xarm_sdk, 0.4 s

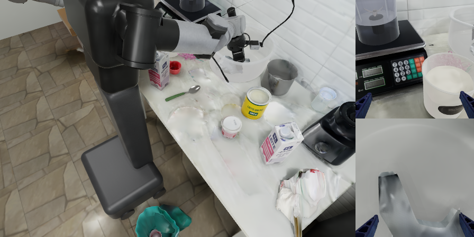R 577 -126 26, 45 -12 -88, -55 -82 -17, 93. L 243 315 215, 94 -25 -25, -26 -97 1, 103. Camera -211 -710 858, 31 47 -82, 83 -55 0
right.set_servo_cartesian([577.4, -125.9, 26.4, -169.2, -25.8, -38.7])
right.set_gripper_position(763)
left.set_servo_cartesian([242.7, 314.5, 215.0, 177.9, -75.7, -13.0])
left.set_gripper_position(850)

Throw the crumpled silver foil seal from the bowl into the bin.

right.set_servo_cartesian([577.3, -125.9, 44.8, -169.2, -25.7, -38.7])
right.set_gripper_position(421)
